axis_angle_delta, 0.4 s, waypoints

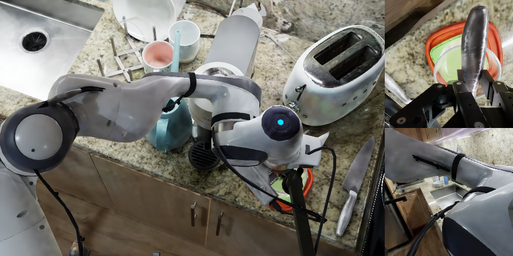R 425 -402 136, 12 -14 -98, 78 63 0, 27. Camera -27 -217 1256, 45 3 -89, 7 -100 0

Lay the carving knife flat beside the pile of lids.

position: -0.2 -13.7 -2.3; rotation: 0.17 0.23 0.96 25.3; gripper: 0.0
